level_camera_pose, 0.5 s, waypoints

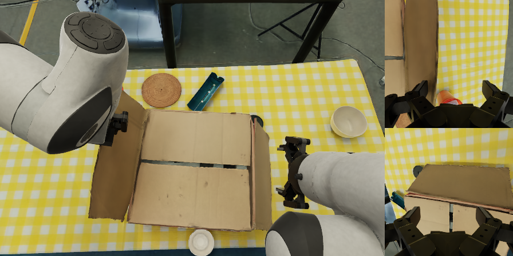R 205 585 140, -10 94 31, -6 31 -95, 85. L -230 545 226, -36 93 1, -93 -36 4, 85. Camera 878, 0 92 38, 100 0 0
R551646285490594531494531405085 L442636306464593501407464504085

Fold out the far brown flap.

R541659296487592536495536407085 L428646307479598501402479505085
